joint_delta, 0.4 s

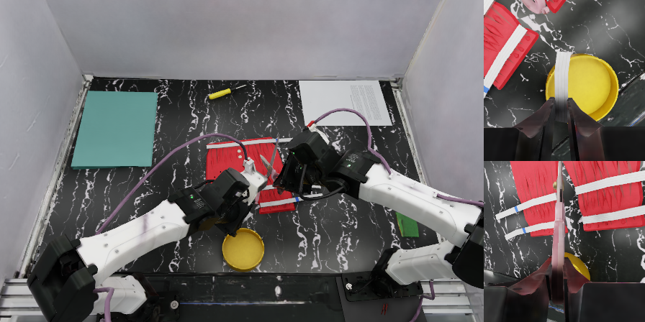R joints 46 75 61 -38 9 62, 238 -58 164, 54 31 -78, -18 -86 -47, 9. L joints -54 73 51 -34 2 -8, 164 55 110, 31 -47 -82, -74 -66 10, 12. Camera -171 92 945, 52 -7 -85, -10 -100 2

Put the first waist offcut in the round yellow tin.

R439461434649378543491 L416458339652458378488
